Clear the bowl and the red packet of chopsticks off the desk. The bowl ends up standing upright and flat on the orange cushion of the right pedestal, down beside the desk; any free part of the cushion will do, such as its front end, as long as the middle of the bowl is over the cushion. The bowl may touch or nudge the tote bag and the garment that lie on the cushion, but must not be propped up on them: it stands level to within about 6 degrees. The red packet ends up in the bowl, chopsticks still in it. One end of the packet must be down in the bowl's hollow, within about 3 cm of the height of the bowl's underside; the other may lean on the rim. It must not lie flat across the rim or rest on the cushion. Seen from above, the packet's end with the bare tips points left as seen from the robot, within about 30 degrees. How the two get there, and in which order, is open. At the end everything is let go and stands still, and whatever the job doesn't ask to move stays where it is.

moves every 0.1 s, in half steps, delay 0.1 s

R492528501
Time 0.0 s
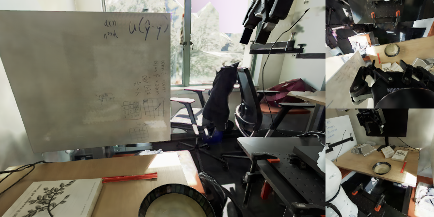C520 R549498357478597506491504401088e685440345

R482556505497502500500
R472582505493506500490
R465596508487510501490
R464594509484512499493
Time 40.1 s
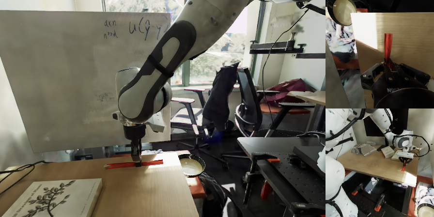C520 R474601379505600499509499400014e559463345

R580486525494484505490
R583484524493480507490
R585484525491476509490
R593486531492472511490
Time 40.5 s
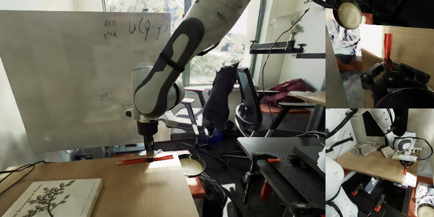C520 R485601386504600498517498402014e562457350

R579486523493478510490
R582486526493476510490
R585486525492472511490
R591486530491468513490
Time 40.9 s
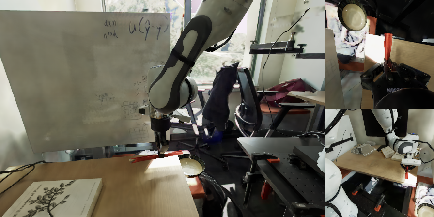C520 R495600391502600496527496404014e566452354

R576488524492476511490
R577486529493476510490
R578488532492472511490
R584490537494468513490e549464552
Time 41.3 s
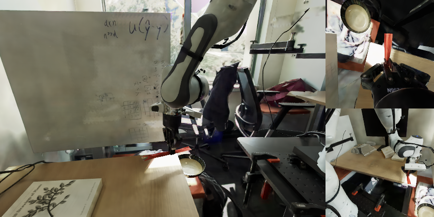C520 R507600397500600492542493409014e571447362

R570490529495476511490
R571490535495476511490
R572492540495472511490
R578494549495468511490
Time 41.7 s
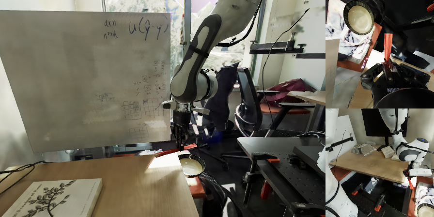C520 R517600403498599488553491416014e577445369

R563496539496476509490
R561498545495476511490
R558500546495472511490
R563502554494468513490
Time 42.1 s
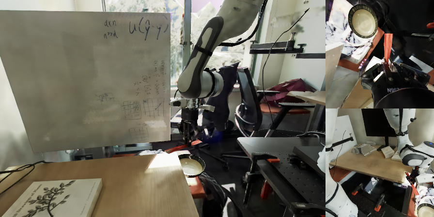C520 R526601411497599486565491424014e581444376

R552500541493476510490
R548506546491476509490
R545510551491472509490
R542516561490468510490
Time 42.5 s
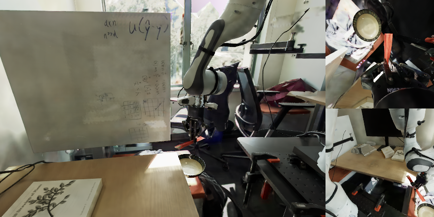C520 R534601420495598483574492433014e585444382

R530516551491474509490
R524534556491474509490
R519550557491470509490
R519564564490466508490
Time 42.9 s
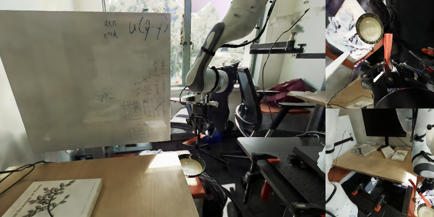C520 R539602428493598480581494442014e588445387

R515558552491472506490
R506570548491472506490
R497580542493468507490
R492592543491466509490
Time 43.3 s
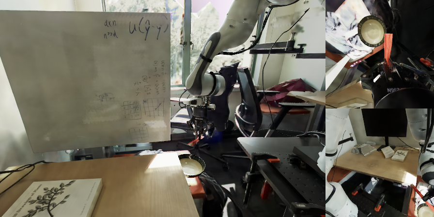C520 R542609437494597476589494455014e588453396

R491578533493472507490
R489586529491472506490
R484592526490470508490
R478600524491468509490e499606558
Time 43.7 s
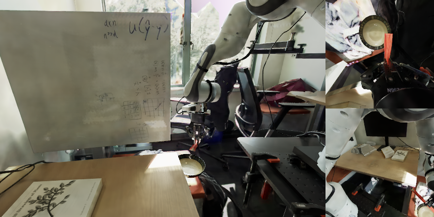C520 R542620441495596473594496467014e586463403

R482586519493474507490e503592551
R485592519493478507490
R485596519493480507490
R482604519493480507490
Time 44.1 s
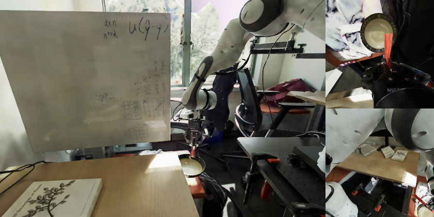C520 R539631444496595470597497478014e586474409

R482588515494482505490
R484594513495486504490e505604528
R485598511495488504490e509608526
R486598512495492504490
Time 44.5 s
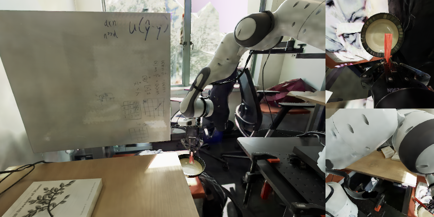C520 R537643445497595469599499485014e585486413

R490592510496496502490
R493582507
R493572503
R494560501e508570506
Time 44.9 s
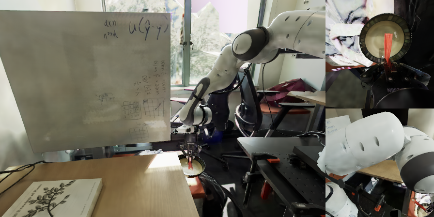C520 R536654447496595468599500487014e586498415

R496552499e511562505
R496544499
R500540500
R501536498
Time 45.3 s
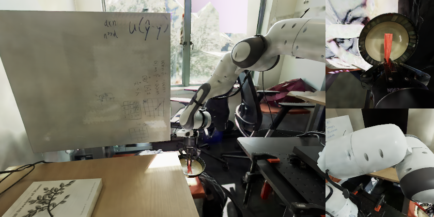C520 R535659448496595468599500488014e587505416

R501536496
R500534493
R500532493
R503526492
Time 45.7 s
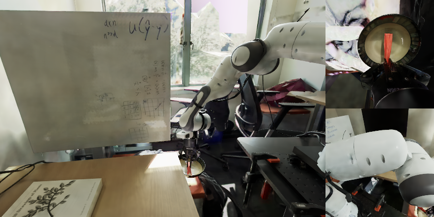C520 R535662448496595468599500488014e588508416

R503520492
R503516492
R503514492
R504514491
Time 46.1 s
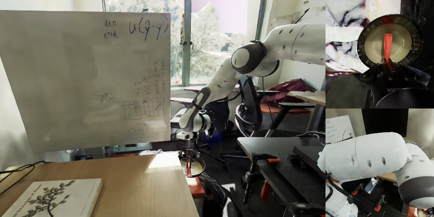C520 R535664448496595468599500487014e588510415

R503512492
R502510494
R500506497
hold
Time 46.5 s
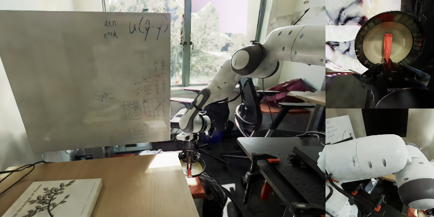C520 R535665447496594467599500487014e588511415

hold
hold
hold
hold
